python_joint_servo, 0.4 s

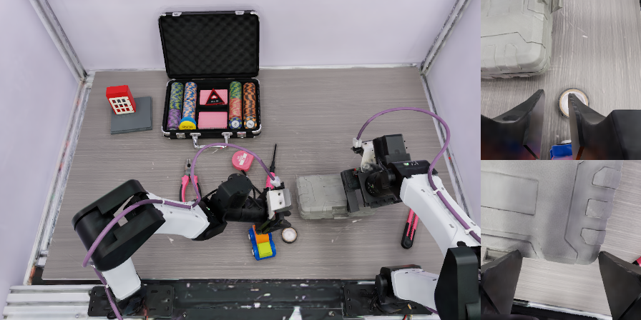R joints 4 71 43 -43 -5 -7, 224 -275 73, 32 11 -94, 22 -97 -4, 79. L joints -54 99 36 38 29 13, 186 -77 71, 7 -93 -37, -100 -8 1, 26. Camera -156 19 971, 49 2 -87, 0 -100 -2
right.servo_j([0.078, 1.234, 0.750, -0.751, -0.080, -0.114])
right.gripper.move(0.079)
left.servo_j([-0.937, 1.734, 0.630, 0.665, 0.515, 0.225])
left.gripper.move(0.026)

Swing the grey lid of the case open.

right.servo_j([0.081, 1.530, 1.135, -1.120, -0.102, -0.129])
right.gripper.move(0.066)
